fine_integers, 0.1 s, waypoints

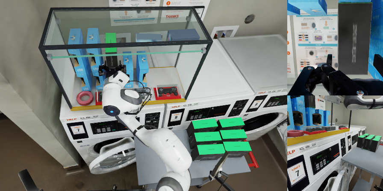R 729 73 324, 99 5 -14, -5 100 0, 74. Camera 4 -12 1028, 58 -8 -81, -5 -100 7
72886,7315,32444,-359,17100,381,7409

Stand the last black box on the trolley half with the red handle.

73165,7819,32483,-545,17081,562,7389
